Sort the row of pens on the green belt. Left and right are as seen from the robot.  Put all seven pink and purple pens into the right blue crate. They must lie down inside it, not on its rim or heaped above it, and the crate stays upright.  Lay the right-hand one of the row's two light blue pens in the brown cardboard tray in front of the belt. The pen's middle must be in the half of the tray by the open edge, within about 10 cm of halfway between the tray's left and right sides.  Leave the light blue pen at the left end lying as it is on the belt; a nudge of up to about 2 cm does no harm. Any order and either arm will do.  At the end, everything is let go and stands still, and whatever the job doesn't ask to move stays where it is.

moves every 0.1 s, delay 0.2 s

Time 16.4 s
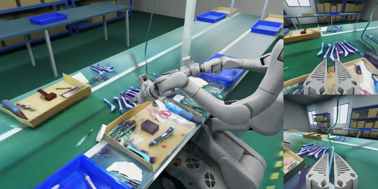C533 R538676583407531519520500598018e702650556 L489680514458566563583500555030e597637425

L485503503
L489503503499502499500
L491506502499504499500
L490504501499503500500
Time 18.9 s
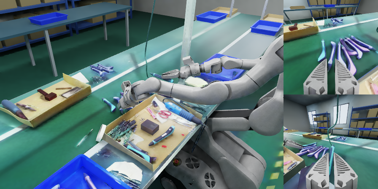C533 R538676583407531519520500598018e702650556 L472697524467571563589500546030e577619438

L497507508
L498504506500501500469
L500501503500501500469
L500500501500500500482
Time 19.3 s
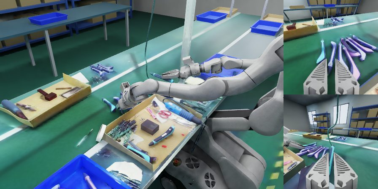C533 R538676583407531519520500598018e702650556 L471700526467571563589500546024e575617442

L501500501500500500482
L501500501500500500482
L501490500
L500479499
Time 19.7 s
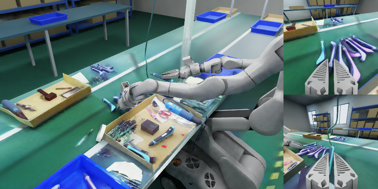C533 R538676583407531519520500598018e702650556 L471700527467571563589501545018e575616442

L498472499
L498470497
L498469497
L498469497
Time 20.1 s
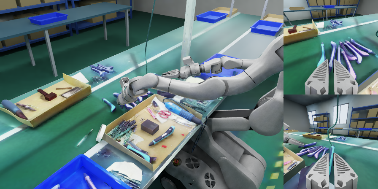C533 R538676583407531519520500598018e702650556 L471691528468570563589500545018e575616441

L498469498
L498467499
L498468499
L497469498
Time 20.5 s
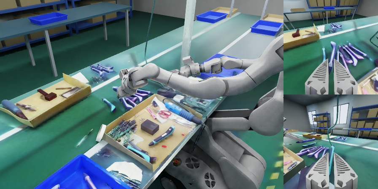C533 R538676583407531519520500598018e702650556 L471679527468571563589500545018e574615439

L497481499
L498492499
hold
hold
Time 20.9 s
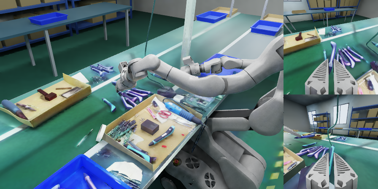C533 R538676583407531519520500598018e702650556 L470670527468571563589500545018e573612438

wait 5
R494500490500497500490e496499501
R479498460498490501490e485497502
R464495421496481501490e472494503
R456488389494473502490e459489505
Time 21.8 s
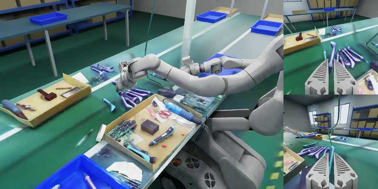C533 R536676579406531515516501599018e700649557 L470670527468571563589500545018e573612438

R459483369495467502490e450483507
R472481363498463501490e445477508
R490484370502461500490e444471509
R507491387505462499490e446466509
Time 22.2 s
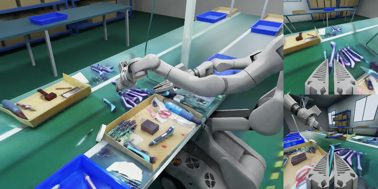C533 R522676530409530473474508596017e685644558 L470670527468571563589500545018e573612438

R518498414508466498490e451463508
R523503443510471498490e457463507
R521506469511477498490e466466506
R515505488510483498490e474472504
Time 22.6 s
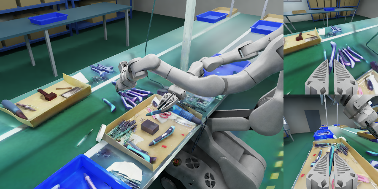C533 R528677486436538433429505570017e665632561 L470670527468571563589500545018e573612438

R508501497506490499490e484482502
R501498500502497500490e493492501
hold
hold
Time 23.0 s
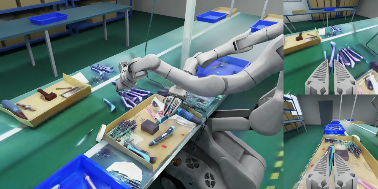C533 R534680480453547426416500554017e656623563 L470670527468571563589500545018e573612438

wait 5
R501506498
R501512497
R501517497
R502513497
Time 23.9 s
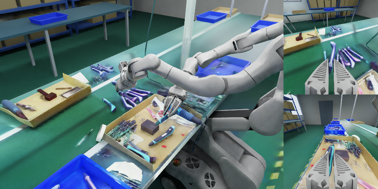C533 R534680480452547426416500554017e656623563 L470670527468571563589500545018e573612438

R503513497
R502516498
R503519498
R503518498
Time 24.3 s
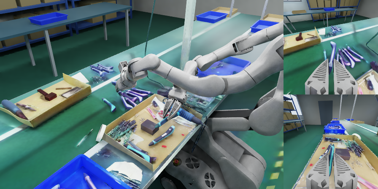C533 R534685479452547426416500554017e656624560 L470670527468571563589500545018e573612438

R503518498
R502518499
R503517499
R503511498500499499515
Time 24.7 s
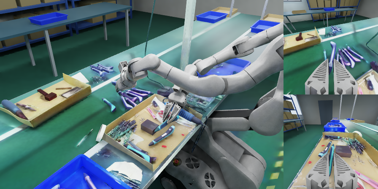C533 R534690479452547426416500554017e656626556 L470670527468571563589500545018e573612438

R503506498500499499515
R502504499501500500514
R502503500
R503505500
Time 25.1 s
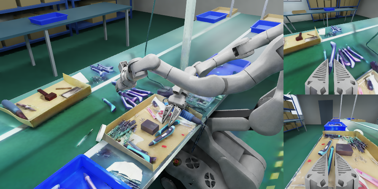C533 R534693478453547425416500554029e655626553 L470670527468571563589500545018e573612438

R502506501
R502505501
R503496501
R503490503
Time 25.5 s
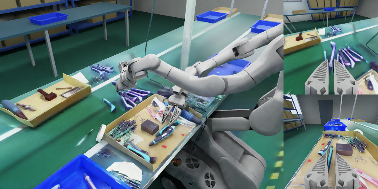C533 R534693478452547426416500554031e656627554 L470670527468571563589500545018e573612438

R501485506
R499484506
R499483506499500500509
R499482506499500500509
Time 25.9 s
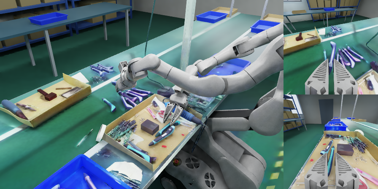C533 R537691479453548426415500553031e657626558 L470670527468571563589500545018e573612438

R499481505500501501506
R500481505
R500482506
R500482506
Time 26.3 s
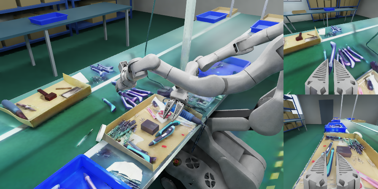C533 R537685480453548426415500553040e658625563 L470670527468571563589500545018e573612438

R500482505
R500482505
R500482505
R500483504
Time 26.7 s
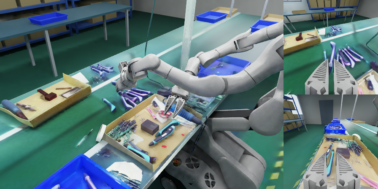C533 R539680481453548426415500553040e659623568 L470670527468571563589500545018e573612438

R498489503
R497494502
R498496501
R498496501
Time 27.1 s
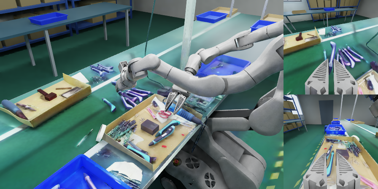C533 R539676482453548426415499553040e660622570 L470670527468571563589500545018e573612438

R498496501
R498496501
R499498501
hold
hold
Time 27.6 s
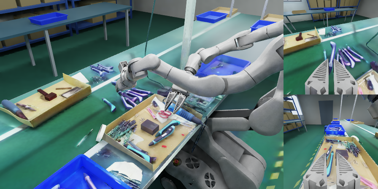C533 R539675483453548426416499554040e660621570 L470670527468571563589500545018e573612438

hold
R500498499499499500500e499500499
R501495496498499500500e500502498
R502490492496500500500e503506496
R505487487495500500500e506510495
R508487487494499500500e509514494
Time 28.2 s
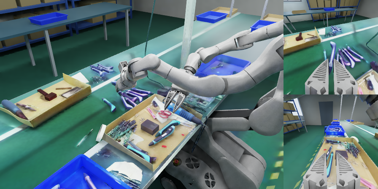C533 R538673482452546425416500554040e660622570 L470670527468571563589500545018e573612438

R509483488492499501500e511516492
R509481490491500501500e514519492
R509479494491501501500e516521490
R508477501491502501500e519522489
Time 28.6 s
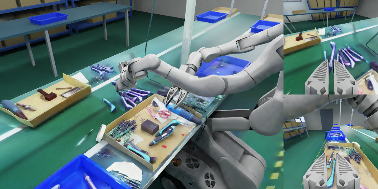C533 R539663478452537421416504553040e663626568 L470670527468571563589500545018e573612438

R508477508491503502500e522523489
R508479517491505502500e525524488
R508482528491507501500e528524487
R510488539492508501500e531524487
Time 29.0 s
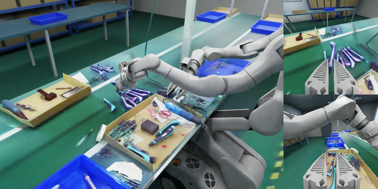C533 R540649481447524419418508556040e669634564 L470670527468571563589500545018e573612438

R512495549494510501500e534523486
R515503559495511500500e536522486
R520512567497513498500e539520486
R526521575499515497500e543519485
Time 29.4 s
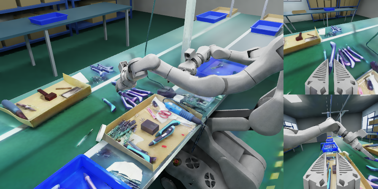C533 R542640501435513425426510566040e681643559 L470670527468571563589500545018e573612438

R535529579501515495500e546517485
R544537583502516493500e548514485
R554543585504517492500e551511485
R564548584506517490500e554508484
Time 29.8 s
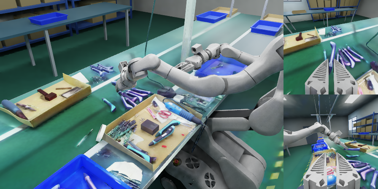C533 R553645536420514442443512581040e697649555 L470670527468571563589500545018e573612438

R574550581507517487500e554504485
R583549578508517485500e555500485
R591545573509516484500e556496485
R597540567510516483500e556492485
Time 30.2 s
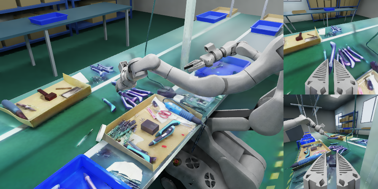C533 R579660575411530467468509594040e717651550 L470670527468571563589500545018e573612438

R601534560511515482500e555488485
R603527552511513481500e553484486
R603519547511512481500e550481488
R600510540512511481500e547478488
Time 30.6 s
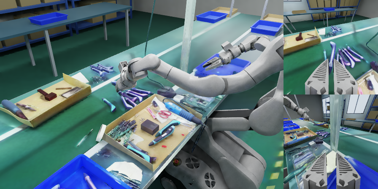C533 R618671605415553495492498600040e738648545 L470670527468571563589500545018e573612438

R595502534512510481500e544476489
R588495528511508481500e540474492
R580490523510507482500e536474494
R571485519510507484500e532474493
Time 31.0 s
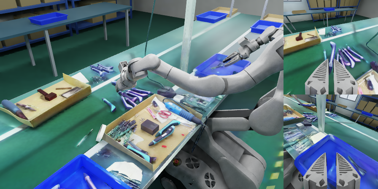C533 R657671623432571519506479598040e756639541 L470670527468571563589500545018e573612438

R563482515509506485500e528475493
R554482511508504486500e524476495
R544482509507503488500e521478496
R536484506506502490500e517481496
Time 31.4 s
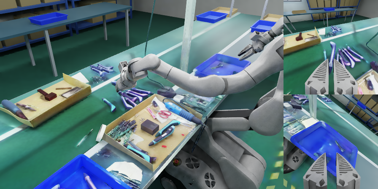C533 R685662632451579536509464593040e768629539 L470670527468571563589500545018e573612438

R528487504505502492500e513485496
R520491503504501494500e509489497
R512496501502501496500e506493499
R507500500e503496500
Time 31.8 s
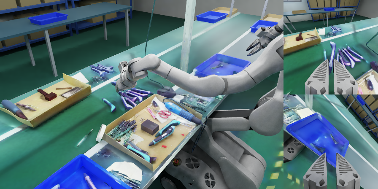C533 R697655635461581545508455589040e774623538 L470670527468571563589500545018e573612438

R504501500
R503501500
R503501500
R503501501
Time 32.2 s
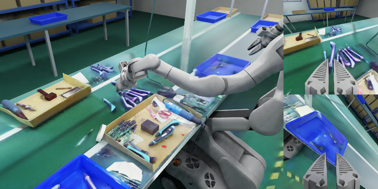C533 R699654635463581546507454588040e775621538 L470670527468571563589500545018e573612438

R503501501
R502500501
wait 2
L513501505500503500490
L526501510500506500490
L534503511500508500490
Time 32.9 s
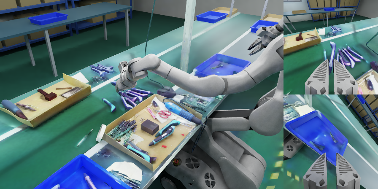C533 R700654635464581546507453588040e775621538 L471670527468571563589501545018e573613438

L536504511500509500490
L537504511500509500490e507505484
L523503507500505499490e503499486
L519503501499504500490
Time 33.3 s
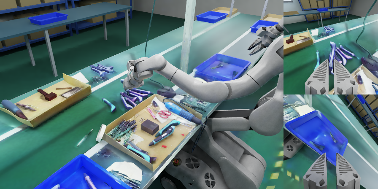C533 R700654635464581546507453588040e775621538 L484670532475570567594501534018e576617434

L527501506500507501490
L536503510501509500490
L524503506501506500490
L524502506501506500490e502496487
